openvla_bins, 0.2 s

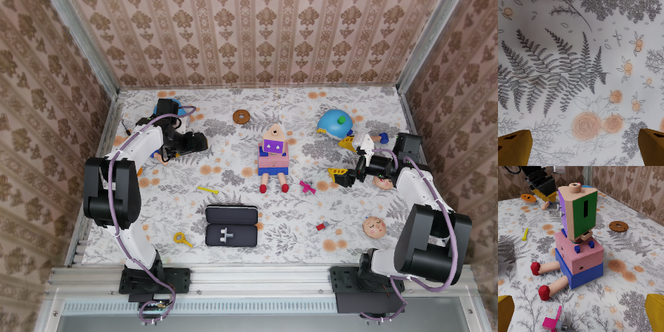R 255 -24 895, -85 -23 47, 45 -79 42, 92. L -190 -55 1035, 30 17 94, 94 -21 -26, 72. Camera 958, -3 -49 -87

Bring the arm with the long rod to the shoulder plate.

128 128 128 128 128 128 251 114 129 132 119 106 111 98
